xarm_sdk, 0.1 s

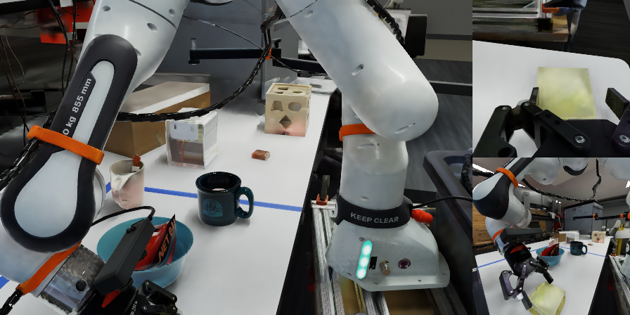R 284 282 33, -78 1 -62, 0 100 1, 88. Camera 161 746 551, 10 -91 -40, -99 -11 0
arm.set_servo_cartesian([283.7, 282.4, 32.9, 179.0, -51.6, -179.5])
arm.set_gripper_position(850)

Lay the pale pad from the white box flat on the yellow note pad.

arm.set_servo_cartesian([278.9, 275.4, 102.7, 179.6, -52.0, -180.2])
